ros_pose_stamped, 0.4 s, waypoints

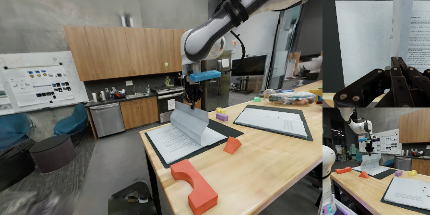R 527 64 183, -1 -3 -100, 18 98 -3, 1. Camera 152 499 369, 81 -51 -30, -56 -82 -10
pose: {position: {x: 0.5275, y: 0.0640, z: 0.1825}, orientation: {x: -0.089, y: -0.996, z: 0.017, w: 0.005}}
gripper: {position: 0.0011}

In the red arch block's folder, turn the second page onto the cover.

pose: {position: {x: 0.5320, y: 0.0673, z: 0.1864}, orientation: {x: -0.076, y: -0.997, z: -0.001, w: 0.001}}
gripper: {position: 0.0000}
